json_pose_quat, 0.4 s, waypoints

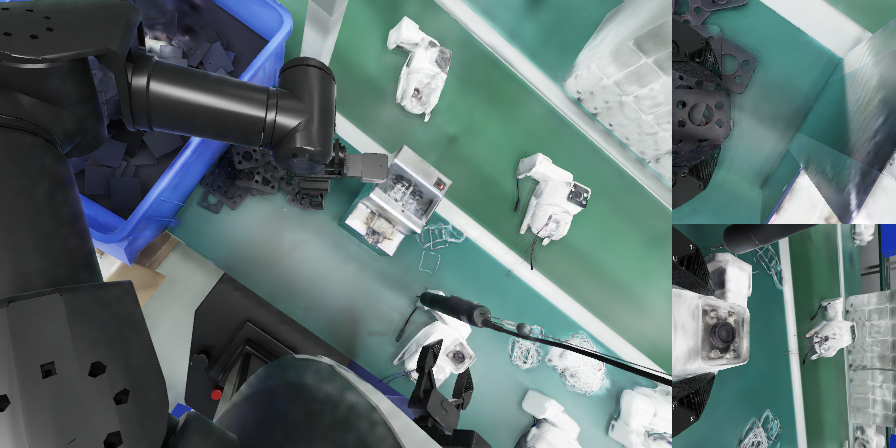R 210 -258 83, 87 -14 -47, -16 -99 0, 77. L 348 195 17, 13 -18 -98, -85 -53 -1, 62. Camera 162 200 752, 18 -11 -98, 57 -80 20
{"right": {"position": [0.210, -0.258, 0.083], "rotation": [0.039, 0.856, -0.068, 0.511], "gripper": 0.077}, "left": {"position": [0.348, 0.195, 0.017], "rotation": [0.047, 0.870, -0.480, 0.098], "gripper": 0.062}}

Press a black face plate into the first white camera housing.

{"right": {"position": [0.210, -0.257, 0.084], "rotation": [0.036, 0.856, -0.067, 0.512], "gripper": 0.035}, "left": {"position": [0.347, 0.194, 0.016], "rotation": [0.048, 0.870, -0.481, 0.098], "gripper": 0.042}}
